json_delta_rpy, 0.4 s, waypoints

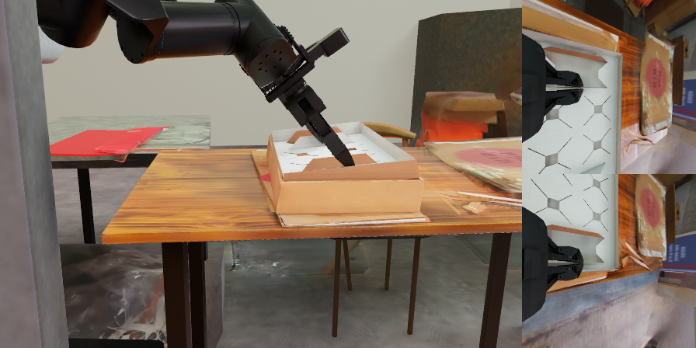R 604 40 89, 62 4 -78, 7 -100 0, 1. L 579 368 77, 60 4 -80, 7 -100 1, 2. Camera 480 -831 292, -4 97 -25, 100 5 0

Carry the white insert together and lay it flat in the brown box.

{"right": {"position": {"x": 2.0, "y": -0.5, "z": -11.3}, "rotation": {"roll": -0.6, "pitch": 4.9, "yaw": 0.1}, "grip": 0.00}, "left": {"position": {"x": 0.3, "y": 0.6, "z": -12.9}, "rotation": {"roll": 0.1, "pitch": 5.3, "yaw": 0.0}, "grip": 0.00}}
